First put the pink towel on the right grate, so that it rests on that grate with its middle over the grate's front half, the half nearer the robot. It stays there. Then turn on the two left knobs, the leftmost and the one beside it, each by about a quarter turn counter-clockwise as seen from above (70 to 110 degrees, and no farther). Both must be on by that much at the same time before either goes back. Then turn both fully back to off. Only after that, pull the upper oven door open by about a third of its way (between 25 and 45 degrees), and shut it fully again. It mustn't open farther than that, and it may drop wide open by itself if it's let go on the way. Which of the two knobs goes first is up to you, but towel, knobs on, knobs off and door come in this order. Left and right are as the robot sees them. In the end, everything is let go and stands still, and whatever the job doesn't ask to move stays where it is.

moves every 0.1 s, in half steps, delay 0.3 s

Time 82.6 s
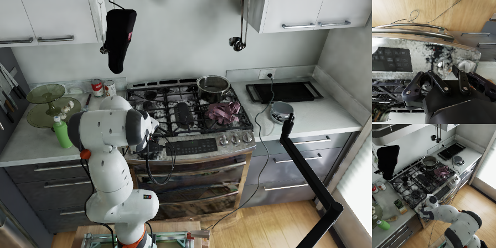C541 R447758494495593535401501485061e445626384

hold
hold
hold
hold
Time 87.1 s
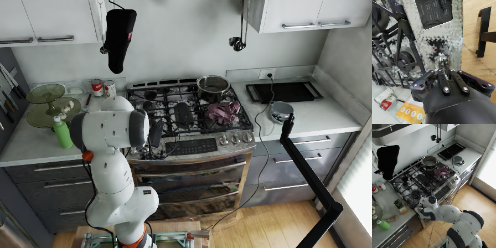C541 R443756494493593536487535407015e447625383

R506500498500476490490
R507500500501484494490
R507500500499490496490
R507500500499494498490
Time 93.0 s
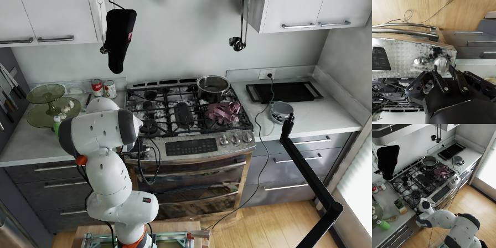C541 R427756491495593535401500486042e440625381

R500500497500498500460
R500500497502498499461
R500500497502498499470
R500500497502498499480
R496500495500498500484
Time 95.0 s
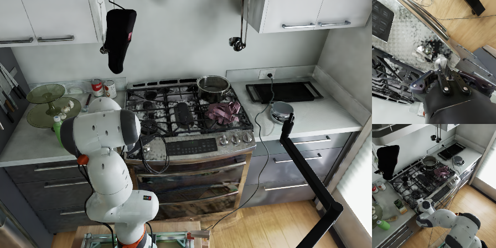C541 R427756492494593536427520435016e442625381

R503500498504406462490
R505500496503428470490
R505500496503444478490
R506498498502466486490
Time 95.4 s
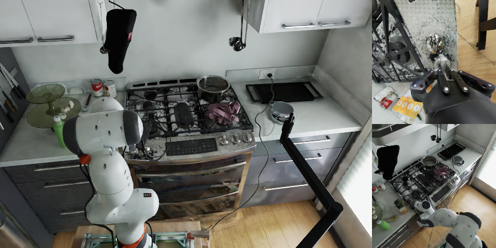C541 R427756491494593536482534408016e443625381

R506498498501482492490
R506498498501492494490
R506498498499496496490
R506498498
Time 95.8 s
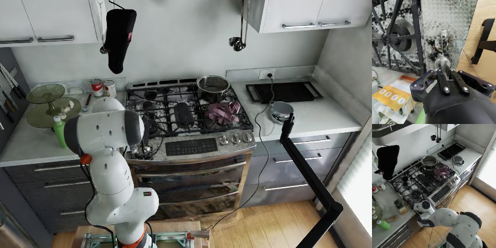C541 R427756491494593535511536407016e444625381

R506498498
R506498498
R506498498
R504498499
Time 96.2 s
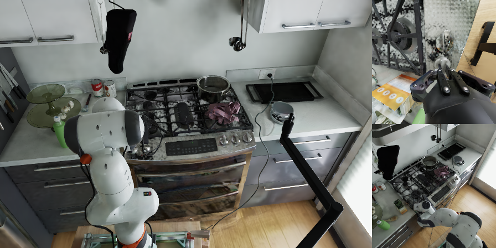C541 R427756491494593535514536408016e444625381

R504498499
R504498499
R504498499
R504498499
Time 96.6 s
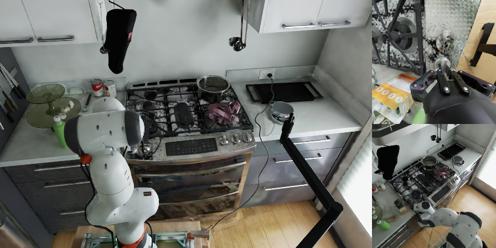C541 R427756491494593535515536408016e444625381

R504498499498528511490
R504498499497552520490
R506498498495588534490
R506498498493614542490
R506498498492630550490
R505500496492638553490
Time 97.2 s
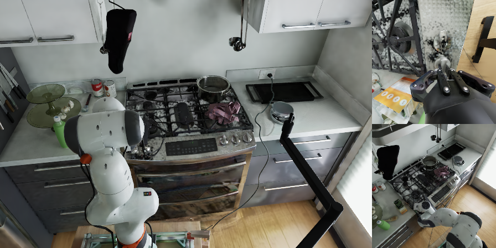C541 R427756491494593535500536407016e444625381

R505500496492638553490
R502500496492634550490
R502500496493618545490
R501500494494602539490
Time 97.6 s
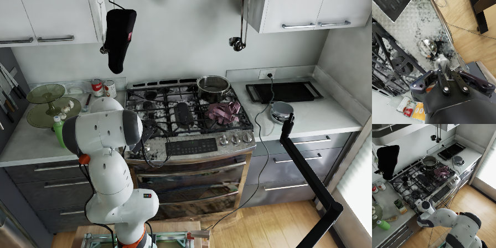C541 R427756492495593535437524426016e443625381

R499500496495578531490
R499500496498562524490
R499500496499540516490
R499500496499524508490
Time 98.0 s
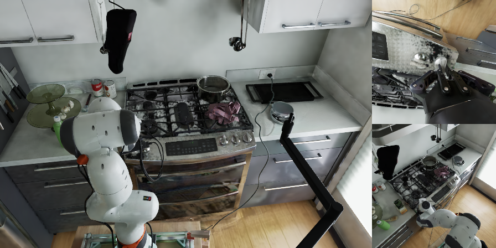C541 R427756492495593535404505473016e441625381

R496500495499514506490
R496500495501510504490
R496500495501510504490
R496500495501510504490
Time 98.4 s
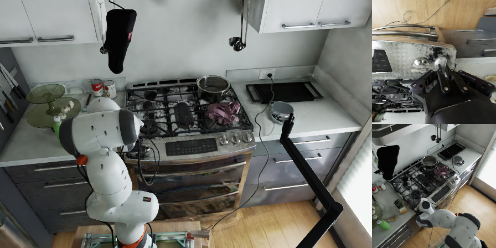C541 R428756492495593535400498490016e441625381

R496500495500508503490
R496500495500506503490
R496500495
R496500495
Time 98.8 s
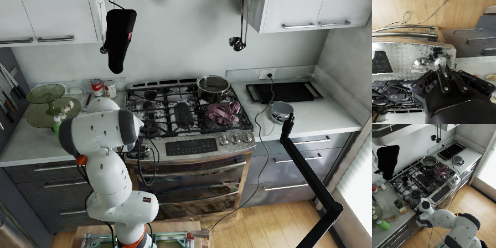C541 R428756492495593536400498493017e440625381

R496500495
R496500495
R496500495
R497496492500500500539
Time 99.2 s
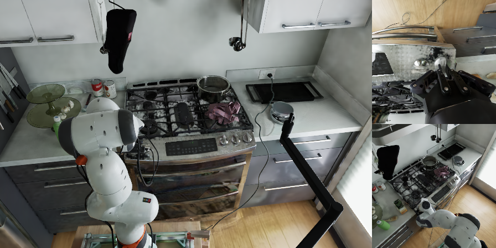C541 R428756492495593536400496495017e440625381

R497494492500500500539
R498482487501484494539
R502468489502464486531
R510458490503448480522
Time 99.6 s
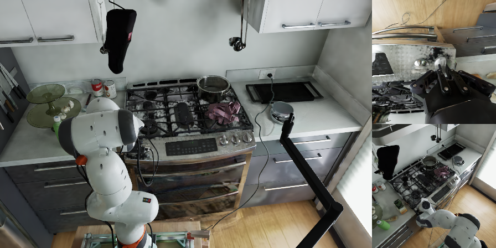C541 R427756491495593536400496496021e440625380

R516454491502442476513
R520460493502438476505
R520466493502436476500
R526476498503436473500
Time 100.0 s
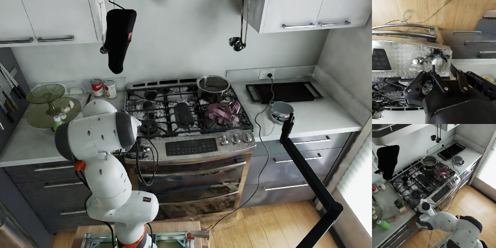C541 R425753489495593536401500484054e440625376

R534484502503434473500
R545490507503434473500
R554494510503434473500
R562496514502434472500
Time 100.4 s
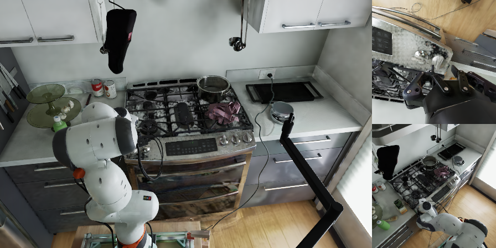C541 R426748487494593537409510459057e441625370

R567496518502434472500
R567496520500434473500
R567496520501434474500
R562494524501434474500
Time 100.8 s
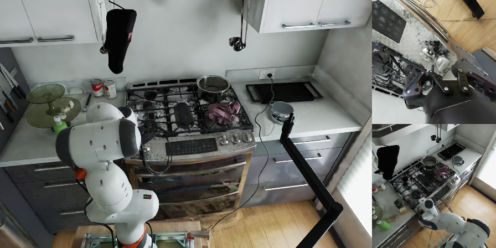C541 R432747488494593537425520437057e444624369

R559492526503434473500
R549494526502434472500
R542498527502434472500
R532504526502434472500
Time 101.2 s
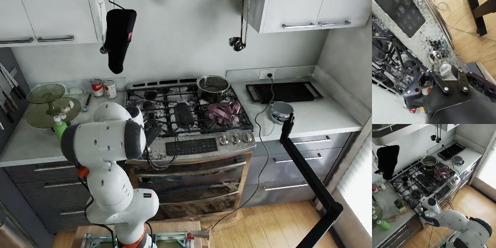C541 R439747488494593537447528420057e447624369

R526510528502434472500
R522520531502434472500
R522526533502436472500
R526532536501452477500
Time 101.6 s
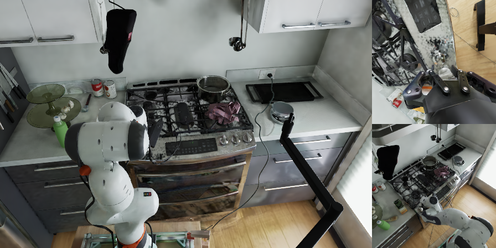C541 R442747489493593537475534409057e449624370

R527532537501468482500
R529530536502478486500
R528524534502484489500
R528524534502486489500
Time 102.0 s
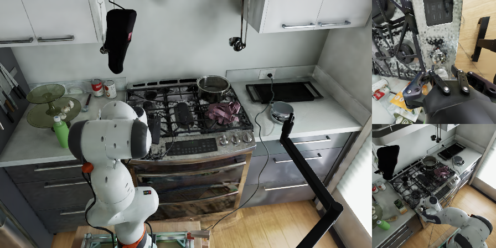C541 R442750489492593535499535406057e450625372

R526522533503488490500
R526524533501490492500
R527520530501490492500
R527514530501490492500
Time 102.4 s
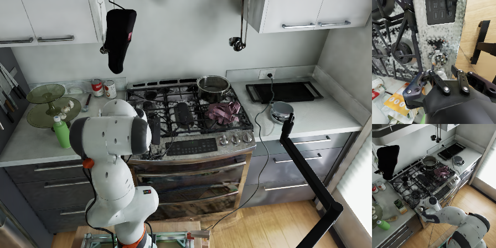C541 R442753489493593535503535407057e450625376

R527510530501490492500
R525506531504490492500
R526504533504490492500
R527506530501490492500
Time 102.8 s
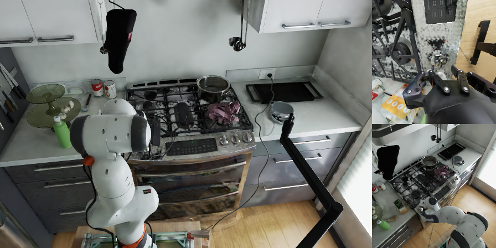C541 R442755489493594535503535406057e449625378

R523506525501490492500
R517506520501492494500
R507504512500494497500
R501502504
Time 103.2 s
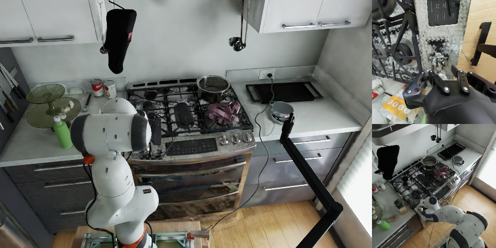C541 R444755491494593536505536407057e449625379

hold
R498496497
R498496497
R499496496
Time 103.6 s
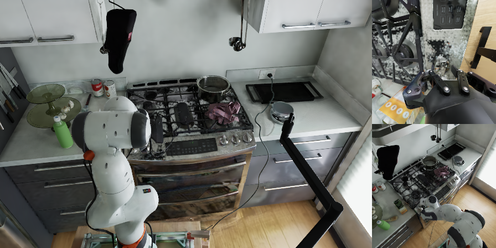C541 R445756494495593535509536407057e449625382

R499496496
R499496496
R499496496
R499496496
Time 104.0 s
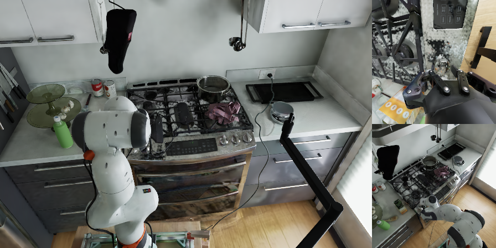C541 R445756494494593535509536407057e449625383

R499496496
R499496496500500500460
R498498494500500500460
R498500494500500500460
R500502493499500498460
R498502494499500498465
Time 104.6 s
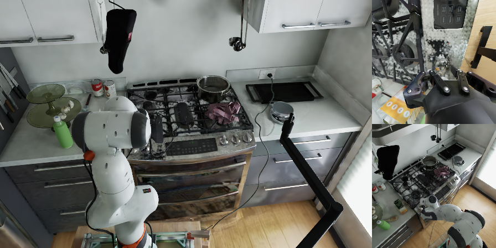C541 R445755494494593536509536407049e449625382

R499502496499500498475
R500500497500502500484
R500500497500502500485
R500500497500502500485
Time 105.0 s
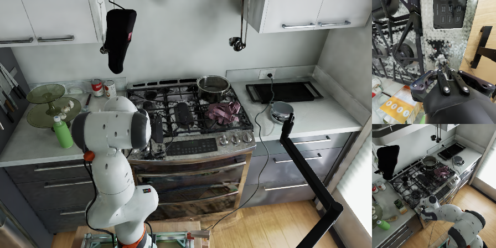C541 R445755494494593536509536407016e449625382

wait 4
R500500497497526510490
R500500497496550518490
R500500497495584531490
R500500497493608542490
R499500498493624548490
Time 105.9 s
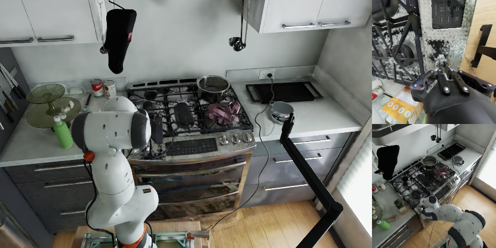C541 R445755494494593536503536407016e449625382

R499500498492630550490
R499500498492630550490
R497500500494628549490
R497500500495612544490
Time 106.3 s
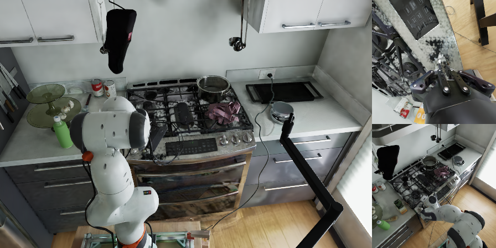C541 R445756493495593536449528419016e448625382

R497500500496598538490
R497500500497576530490
R496500501497558522490
R496500501498536514490
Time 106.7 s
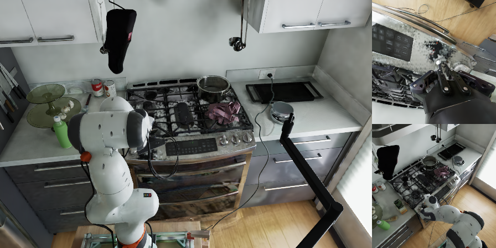C541 R445756493495593535407509464016e446625382

R497500502499520508490
R497500502501510504490
R497500502501508504490
R497500502501508504490
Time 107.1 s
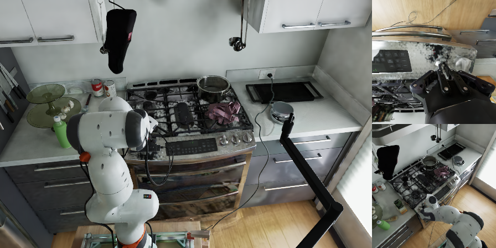C541 R445756493495593535400499491016e445625382

R497500502501508504490
R496500501500506503490
R496500501
R496500501
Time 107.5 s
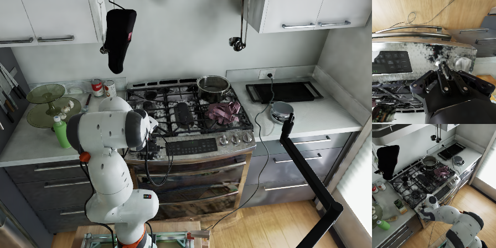C541 R445756493495593536400498492016e445625382

R496500501
R496500501
R496500501
R496500501
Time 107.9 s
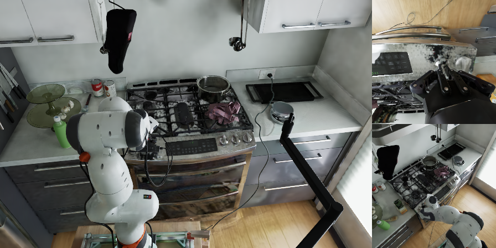C541 R446756493495593536400497494016e445625382

R496498501500500500540
R496496501500500500540
R498480494500500500540
R505464486502496499534
R541450482498502501526
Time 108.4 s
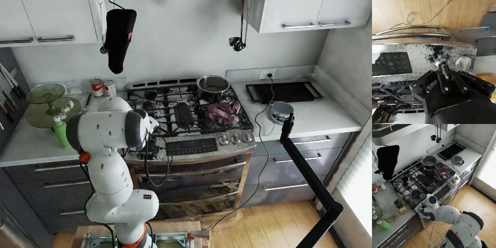C541 R445756493495593536400496496021e445625381

R572442477497510502517
R599454482495516504508
R611472489494518505500
R614488496492520506500
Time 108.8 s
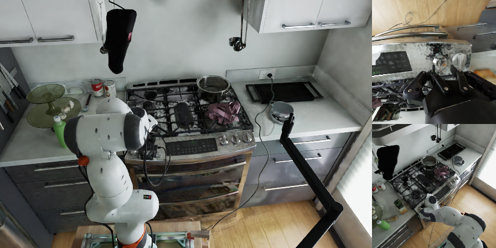C541 R445751493494593537400494500056e445625378

R587500501492514503500
R586502509492514503500
R589504514492514506500
R602506517490518507500
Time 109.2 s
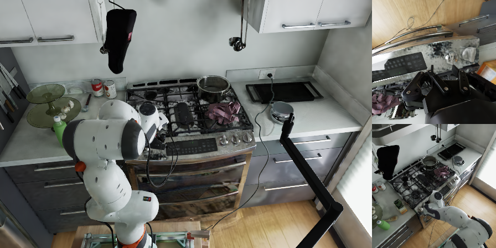C541 R459746491495593537401490513061e446624372

R587508518492514506500
R591510520492514506500
R594512520492516506500
R605512522491520509500
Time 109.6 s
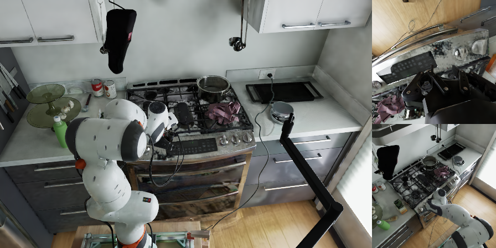C541 R470744491496593536404487524061e448624372

R590512518492514506500
R593516516493514508500
R597518514494516509500
R608520513495520511500
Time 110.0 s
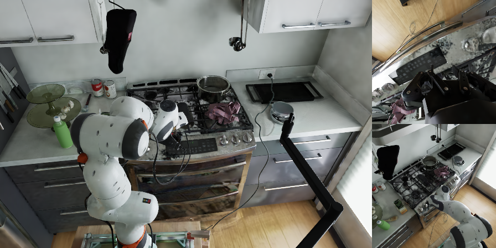C541 R481744493497593535408483535061e449625376

R593520509496514508500
R595526505497512510500
R599532500500514510500
R606534497502516513500
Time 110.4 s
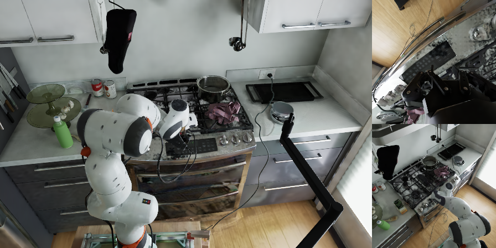C541 R493744494496593536415478547061e451625381

R613540489505518514500
R613546485509520516500
R603546485509516513500
R598552478512516513500
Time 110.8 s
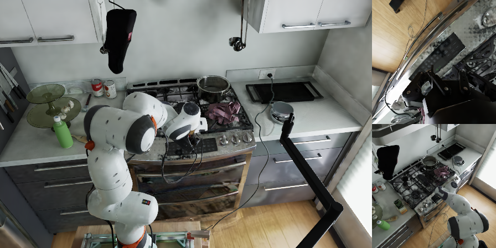C541 R504746493494592538424471557061e454626385

R596554475515516514500
R587550476514512512500
R589554472517514513500
R590556471519516513500
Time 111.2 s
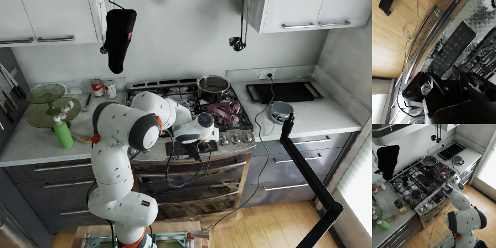C541 R516752490491588546437459566061e457628391

R582552473517512510500
R585558470520512510500
R586562469521514512500
R580558474519512509500
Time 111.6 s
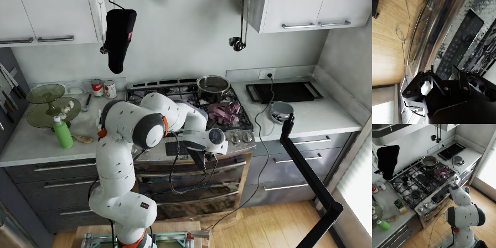C541 R525758485489583555451447569061e461630396

R580568471521510509500
R579576472525510511500
R571572475523506508500
R570584474526504508500
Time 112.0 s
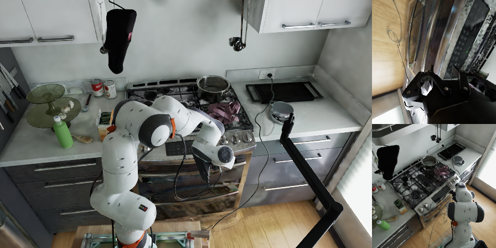C541 R533765480488575565465436568061e468633401

R565592477527504510500
R559586482526502508500
R556598482528500507500
R551604485530500508500
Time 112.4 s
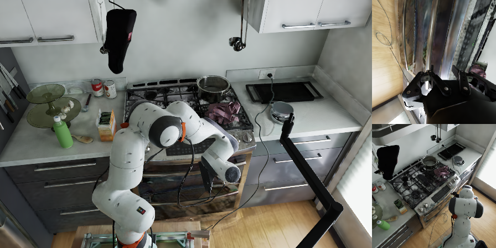C541 R539773477486565575477424561061e477639406

R545598490528498507500
R537600510526498506500
R531598532522496503500
R525586544519496499500
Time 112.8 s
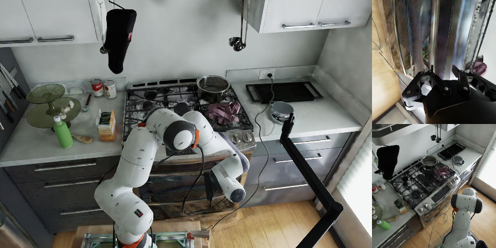C541 R543784475483551584488414550061e488650412

R517574557512494496500
R512558561509494491500
R511544556505496489500
R513534542502496489500
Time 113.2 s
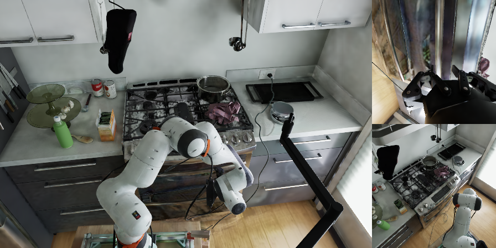C541 R544795479481541589496409541061e498662416

R514532532499496488500
R515532524498496487500
R516532518496498488500
R516532515496498488500
